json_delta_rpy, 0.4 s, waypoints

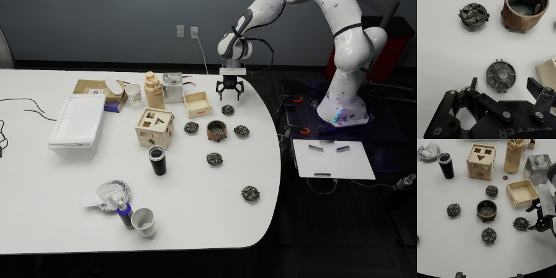R 469 -187 65, -2 54 -84, 100 2 -1, 88. Camera 533 977 1140, 3 -64 -77, -100 -4 0

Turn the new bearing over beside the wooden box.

{"arm": {"position": {"x": 9.7, "y": -9.6, "z": -15.2}, "rotation": {"roll": 30.2, "pitch": -0.2, "yaw": -0.4}}}
